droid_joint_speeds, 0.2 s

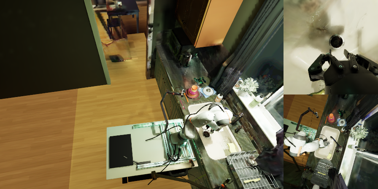R joints -15 22 17 -150 -33 168 73, 401 65 -84, -2 -1 -100, 64 77 -2, 55. Camera -558 -589 1702, 7 60 -80, 99 -12 0

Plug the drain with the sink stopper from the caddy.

done
